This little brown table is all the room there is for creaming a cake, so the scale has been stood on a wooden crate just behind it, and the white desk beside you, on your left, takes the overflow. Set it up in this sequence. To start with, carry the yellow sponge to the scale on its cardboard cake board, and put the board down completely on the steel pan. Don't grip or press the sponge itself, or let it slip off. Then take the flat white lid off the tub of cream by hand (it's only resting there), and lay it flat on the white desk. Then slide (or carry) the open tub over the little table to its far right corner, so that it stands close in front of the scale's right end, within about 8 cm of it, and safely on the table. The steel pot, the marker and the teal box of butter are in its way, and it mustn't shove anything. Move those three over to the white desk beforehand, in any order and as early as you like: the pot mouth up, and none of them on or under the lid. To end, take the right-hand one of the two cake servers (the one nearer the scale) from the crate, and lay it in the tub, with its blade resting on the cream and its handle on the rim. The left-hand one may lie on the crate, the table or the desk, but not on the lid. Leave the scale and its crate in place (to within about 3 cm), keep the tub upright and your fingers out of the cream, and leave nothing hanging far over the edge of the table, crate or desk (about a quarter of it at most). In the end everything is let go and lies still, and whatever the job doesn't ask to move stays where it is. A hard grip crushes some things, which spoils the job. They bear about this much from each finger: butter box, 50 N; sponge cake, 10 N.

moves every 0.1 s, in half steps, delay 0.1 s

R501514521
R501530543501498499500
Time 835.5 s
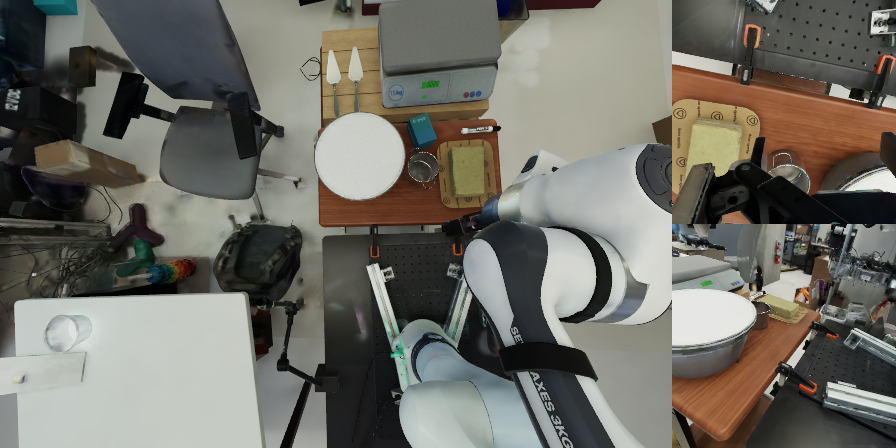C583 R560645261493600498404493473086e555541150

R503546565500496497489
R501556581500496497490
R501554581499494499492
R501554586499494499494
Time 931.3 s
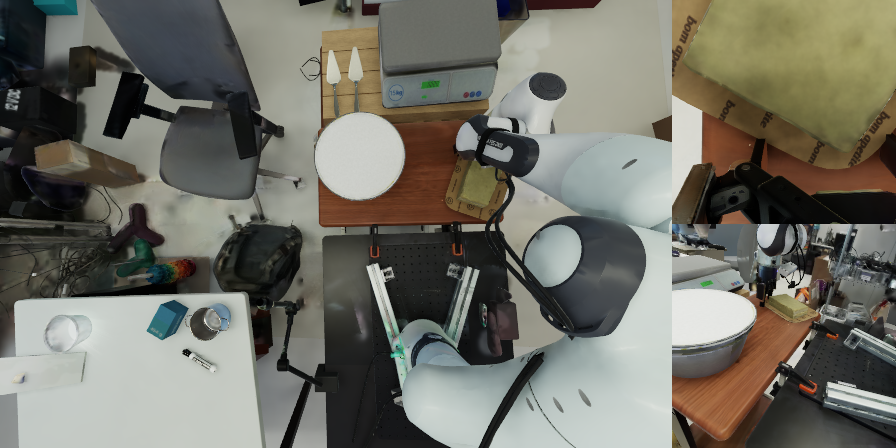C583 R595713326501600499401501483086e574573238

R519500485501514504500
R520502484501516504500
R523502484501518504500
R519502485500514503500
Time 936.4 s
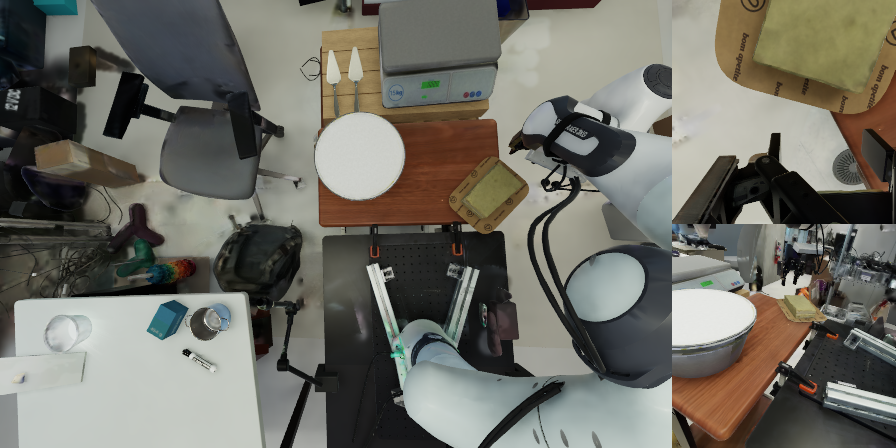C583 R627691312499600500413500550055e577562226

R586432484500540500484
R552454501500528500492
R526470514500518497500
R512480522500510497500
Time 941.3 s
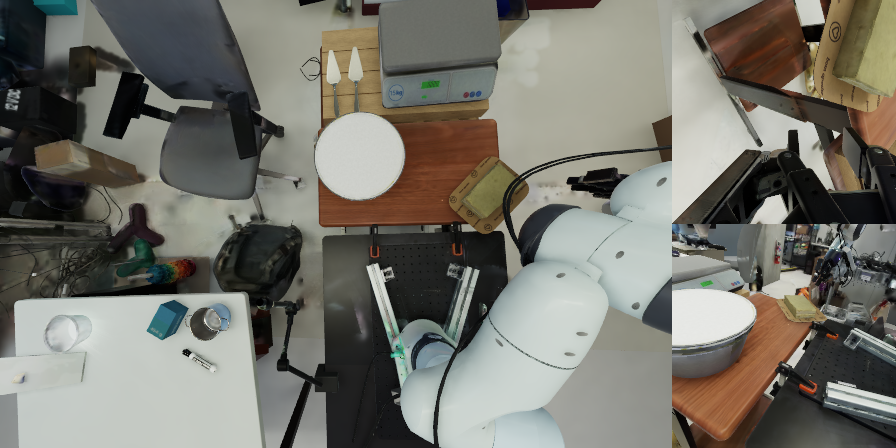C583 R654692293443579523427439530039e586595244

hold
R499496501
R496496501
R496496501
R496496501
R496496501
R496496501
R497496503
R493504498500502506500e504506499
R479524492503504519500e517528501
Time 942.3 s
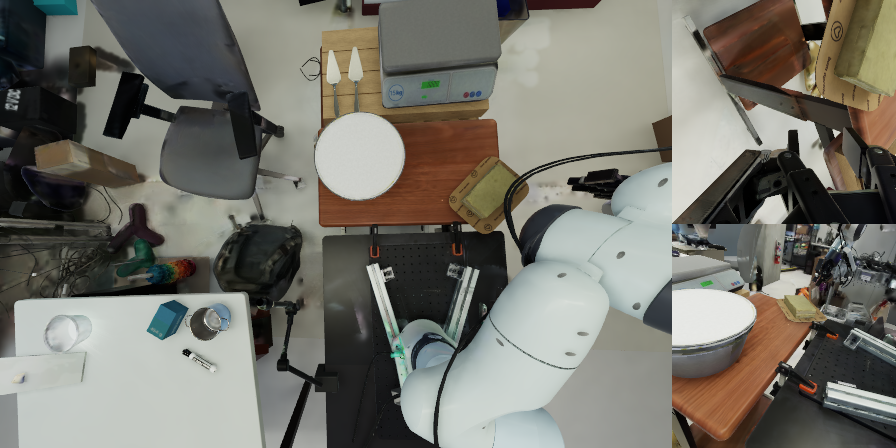C583 R654692293443579523427438530039e587596243

R464552482507510534500e533562500
R456582467512516551500e550604498
R453604449517518563500e564640490
R454610436521518567500e570664479
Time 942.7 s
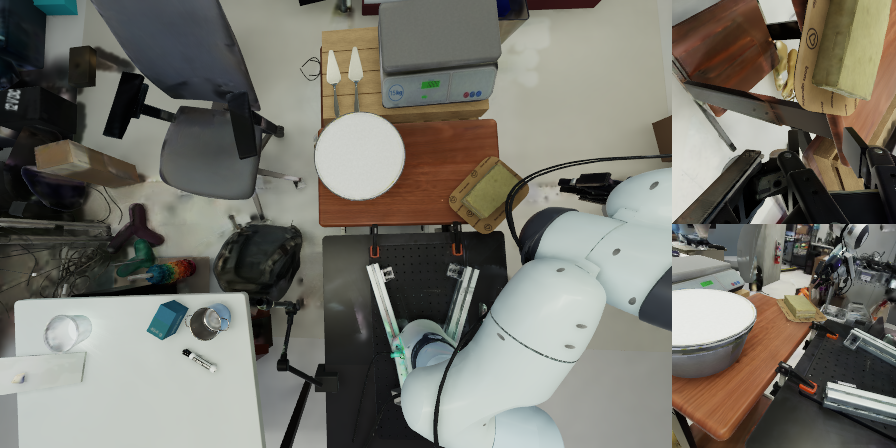C583 R646697291428561534446421529039e591604243

R459600426526514566500e568674467
R466584425525508559500e560666459
R472564431522504548500e546644455
R480546445516498532500e531608463
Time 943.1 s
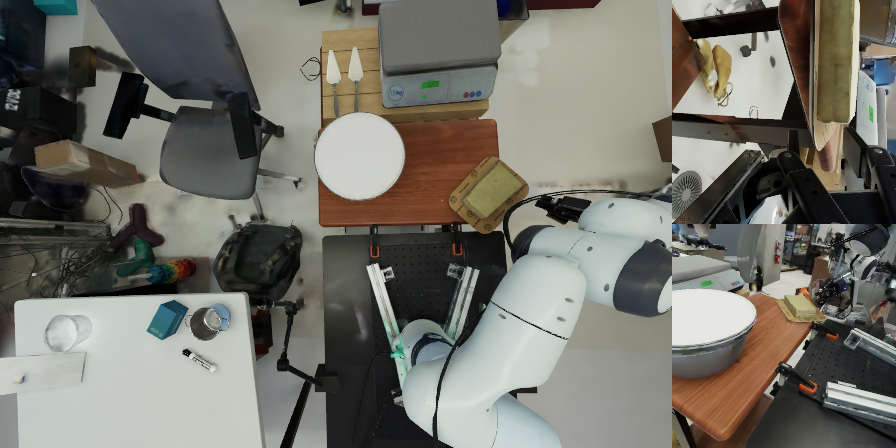C583 R640707281418528550479404518039e599623239

R486530467508494517500e518570475
R492518486501492507500
R496510496497490503500
R497508497496492501500
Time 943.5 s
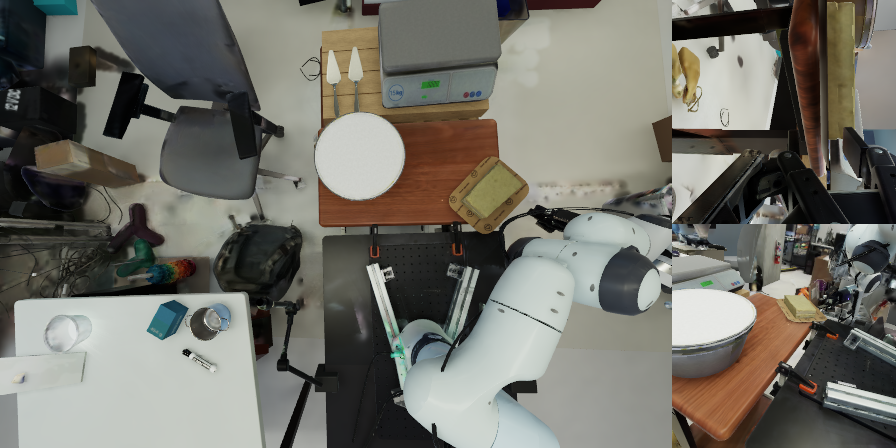C583 R639710278417519552486402513039e602631236

R497512494494494500500
R498516491494494503500
R498516491494496503500
R497514494494496503500
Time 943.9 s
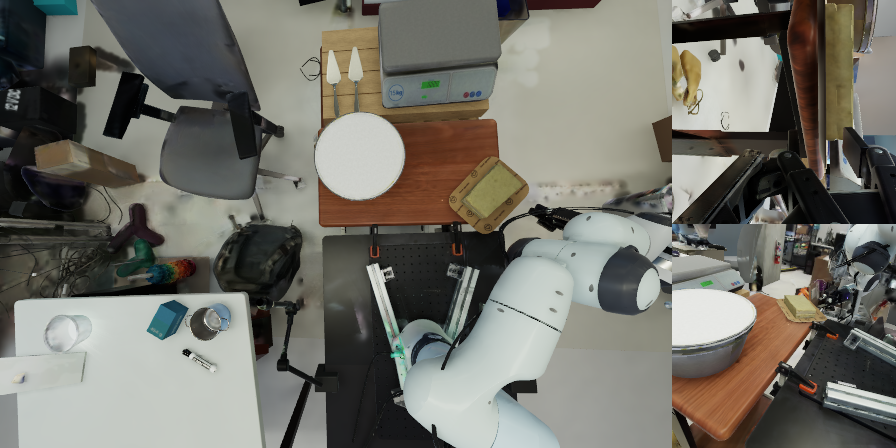C583 R639710277415520550485402514039e602632236

R499508496
hold
R503496500
R504494502
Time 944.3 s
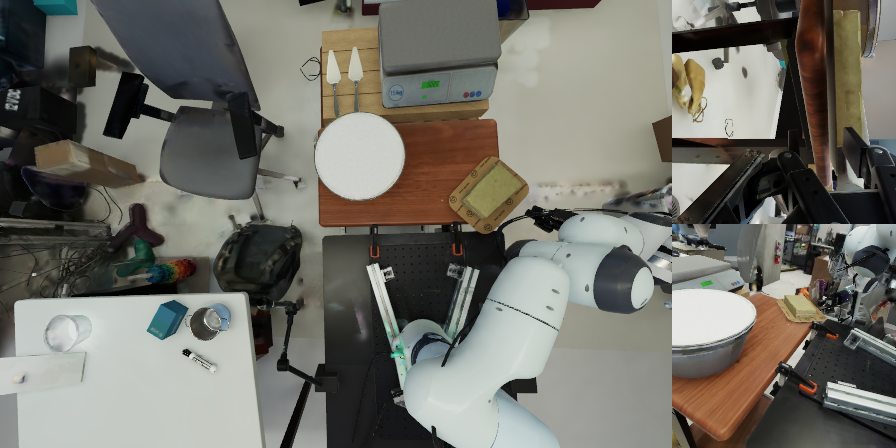C583 R638712277415520548486402515039e602634236

R503496503
R501496501
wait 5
R485494511
R472492520
R448490535501502499493
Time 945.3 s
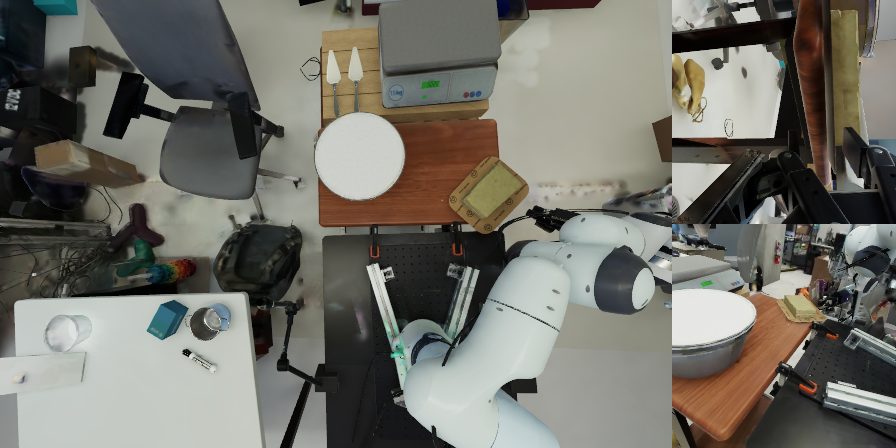C583 R638711277414520548486402515039e601633236

R427488548501502499493e448442550
R437490541501504499495e459438541
R443494533
R454496521
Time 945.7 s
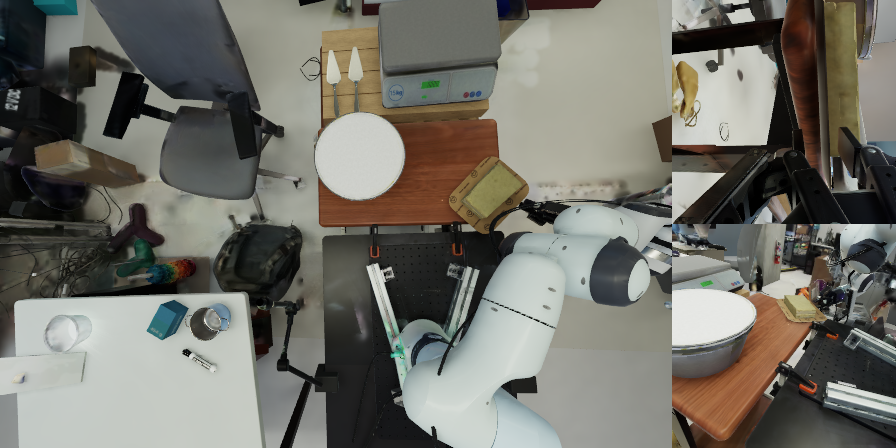C583 R630710284414518547487402515032e597630240

R467498509502504496500
R473502503
R479506498e495456507
R483506496e500456503
